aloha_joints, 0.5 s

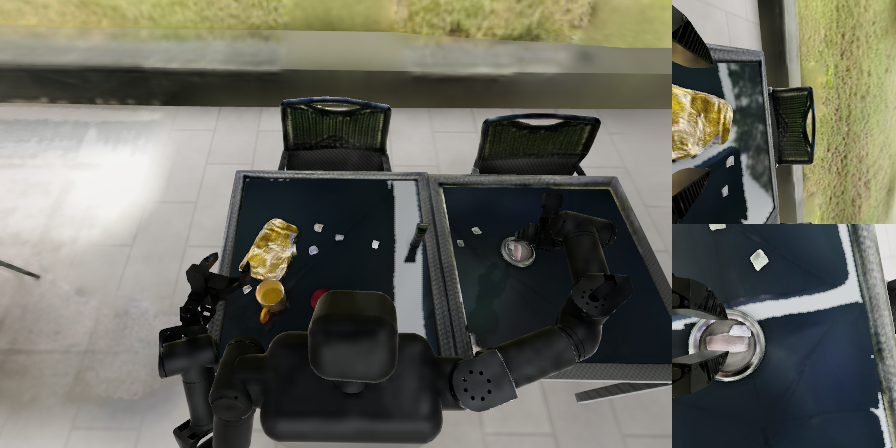R joints -106 -71 113 -61 -106 58 -6, 504 -609 111, 38 -11 -92, -26 -97 0, 33. L joints 25 11 48 -159 29 62 -34, 370 333 229, 92 -26 -30, -27 -96 2, 94. Camera -115 26 1223, 52 1 -86, 1 -100 0
[0.442, 0.190, 0.837, -2.777, 0.513, 1.078, -0.591, 1.00, -1.845, -1.231, 1.965, -1.071, -1.853, 1.021, -0.111, 0.35]

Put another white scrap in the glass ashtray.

[0.442, 0.190, 0.837, -2.777, 0.513, 1.078, -0.591, 1.00, -2.081, -1.299, 1.880, -1.134, -1.903, 1.298, -0.271, 0.48]
